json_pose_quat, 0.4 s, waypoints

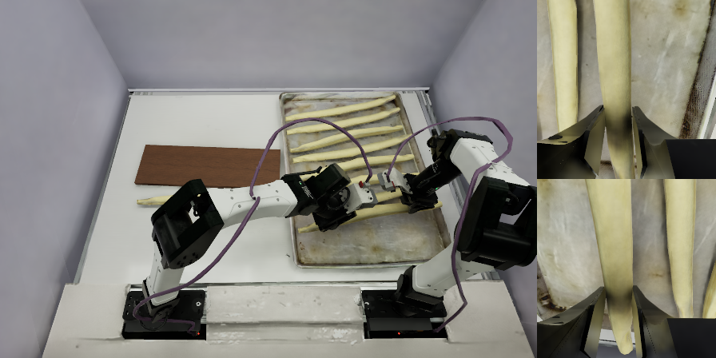R 246 -353 85, -11 35 -93, 99 7 -9, 27. L 206 -141 78, 8 -63 -77, -98 -20 6, 27. Camera -109 45 859, 50 -1 -87, -1 -100 1
{"right": {"position": [0.246, -0.353, 0.085], "rotation": [0.165, -0.675, -0.713, -0.092], "gripper": 0.027}, "left": {"position": [0.206, -0.141, 0.078], "rotation": [0.237, 0.737, -0.585, 0.245], "gripper": 0.027}}

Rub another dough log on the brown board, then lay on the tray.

{"right": {"position": [0.257, -0.359, 0.075], "rotation": [0.143, -0.648, -0.742, -0.096], "gripper": 0.021}, "left": {"position": [0.216, -0.142, 0.075], "rotation": [0.213, 0.759, -0.555, 0.266], "gripper": 0.020}}
